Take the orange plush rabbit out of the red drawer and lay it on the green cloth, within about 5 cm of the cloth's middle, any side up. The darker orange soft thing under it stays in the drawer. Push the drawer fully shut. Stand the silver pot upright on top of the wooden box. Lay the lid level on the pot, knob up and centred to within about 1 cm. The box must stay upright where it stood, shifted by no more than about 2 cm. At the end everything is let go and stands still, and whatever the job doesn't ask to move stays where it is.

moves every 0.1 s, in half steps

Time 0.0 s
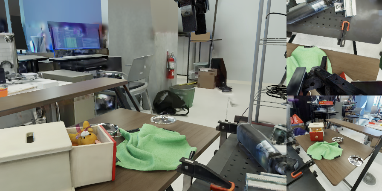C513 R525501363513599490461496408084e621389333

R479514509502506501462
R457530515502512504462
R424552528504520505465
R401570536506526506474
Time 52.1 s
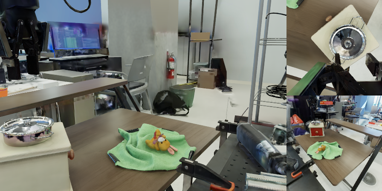C513 R445519367499600503476502403045e558412351

R517494487495500497500
R513492489
R511490493
R509492496
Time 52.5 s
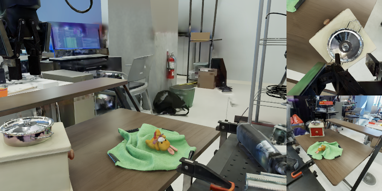C513 R447519366500600501475501403045e559411351

R506496501
hold
hold
hold
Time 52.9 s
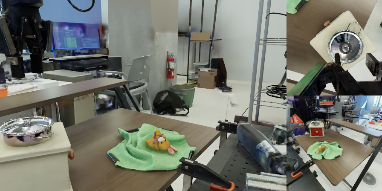C513 R448518366500600500476500403045e560410351

R496502500
R496502500
R496502500
R496502500
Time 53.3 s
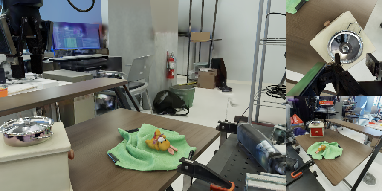C513 R448518366500600500476500403045e560410351

R496502500
R496502500
R496502500
R496502500
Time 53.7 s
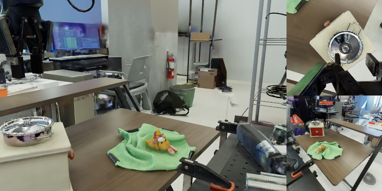C513 R448518366500600500476500403045e560410351

R496502500
R496500500
R496502500
R496502500
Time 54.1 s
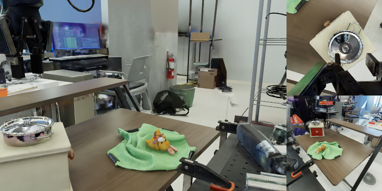C513 R448518366500600500476500403045e560410351

R496500500
R496500500
R496500500
R496502500
R496502500
done
